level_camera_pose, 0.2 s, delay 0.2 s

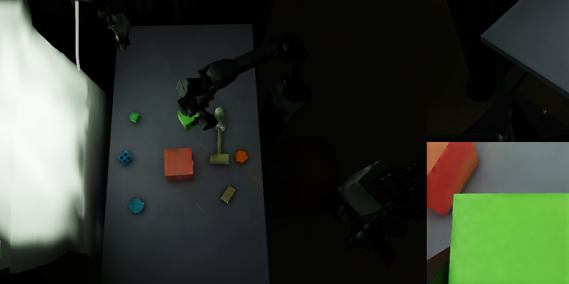R -83 1148 457, -42 87 -27, -53 1 85, 53. L 383 1028 12, -57 65 -50, -65 1 76, 0. Camera 1297, 0 95 30, 100 0 0
R479787364458587473447501585053 L596757253443565450435501576000

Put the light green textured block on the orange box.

R473784341459586470442500581043
